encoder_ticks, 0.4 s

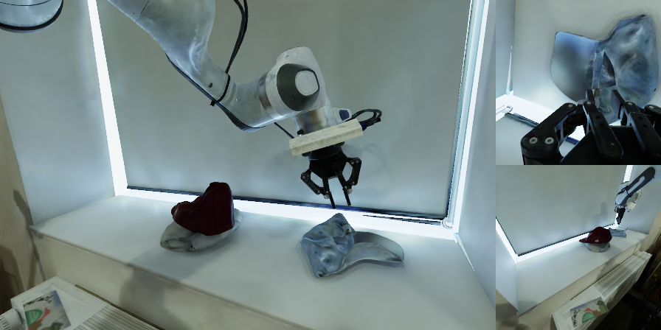R joints -29 47 -8 -74 -11 132 -29, 626 -487 127, 0 -30 -95, -2 95 -30, 28. Camera 57 -441 339, 94 28 -21, 28 -96 -5
1718,2587,1960,1201,1927,3552,1714,28

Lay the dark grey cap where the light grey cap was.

1703,2661,1960,1245,1929,3587,1710,29
